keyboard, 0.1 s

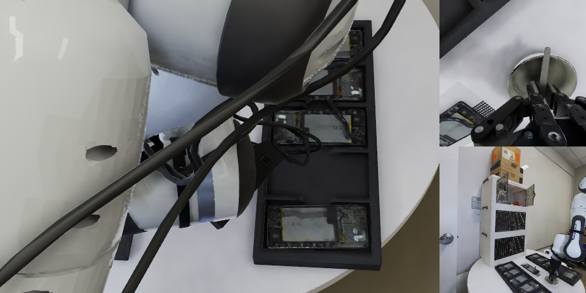R -146 840 462, -16 98 14, -65 0 -76, 14. Camera 864, -10 83 54, 99 12 0

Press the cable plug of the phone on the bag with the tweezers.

> r2 s1 x14
